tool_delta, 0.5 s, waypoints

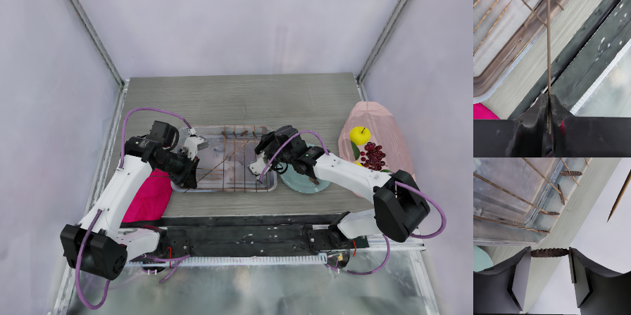R 95 810 487, -56 66 51, -48 -75 45, 45. L -147 769 317, 58 81 8, 64 -38 -67, 2. Camera 941, -1 88 47, 100 1 0

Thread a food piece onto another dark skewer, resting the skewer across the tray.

R526551504499495505498 L500500500500500500498
